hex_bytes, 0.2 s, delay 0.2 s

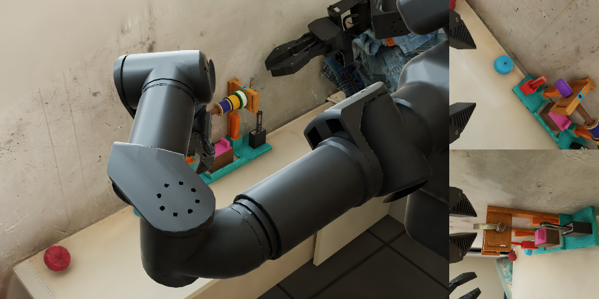R 115 668 1182, -86 34 -38, 44 10 -89, 22. L -94 697 848, -22 88 42, 97 22 5, 74. Camera 904, 0 61 79, 100 0 0

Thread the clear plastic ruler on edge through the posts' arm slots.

800800800800800800CA673E7657C78017917725FE
